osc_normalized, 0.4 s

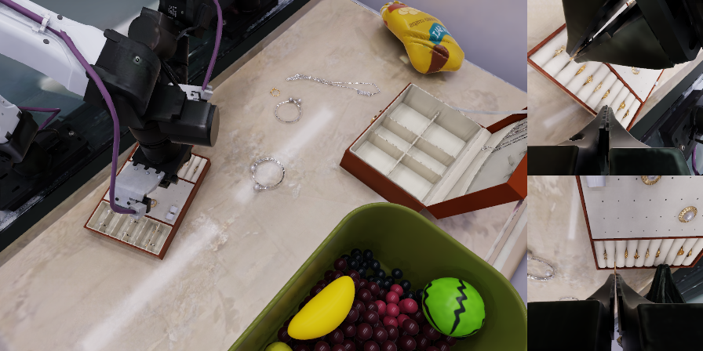R 227 -114 67, -1 -1 -100, -94 -35 1, 1. L 155 -110 42, 50 -66 -56, -42 -75 51, 0. Camera 543 -255 622, -30 34 -89, 75 66 0

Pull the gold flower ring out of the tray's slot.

[0.000, 0.000, 0.000, 0.000, 0.000, 0.000, 1.00, -0.002, -0.005, 0.000, 0.001, -0.004, -0.001, 1.00]
